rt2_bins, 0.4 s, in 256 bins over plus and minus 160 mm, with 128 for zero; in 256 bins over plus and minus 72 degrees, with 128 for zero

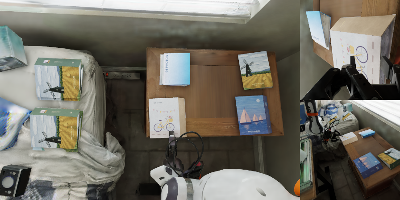R 399 162 19, 79 -14 -60, -61 -5 -79, 46. Camera 427 323 876, 15 -9 -98, -5 -100 8

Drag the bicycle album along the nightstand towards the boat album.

0 128 128 128 128 128 128 121
